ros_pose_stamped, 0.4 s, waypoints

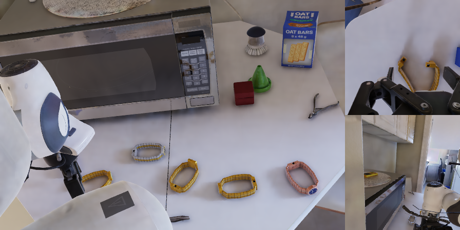R 365 222 29, 1 0 -100, 85 52 1, 88. Camera -101 -184 691, 71 23 -66, 17 -97 -15
pose: {position: {x: 0.3652, y: 0.2218, z: 0.0292}, orientation: {x: 0.490, y: 0.871, z: 0.002, w: 0.002}}
gripper: {position: 0.0876}

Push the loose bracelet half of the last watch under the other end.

pose: {position: {x: 0.3683, y: 0.2246, z: 0.0276}, orientation: {x: 0.491, y: 0.871, z: 0.002, w: 0.002}}
gripper: {position: 0.0875}
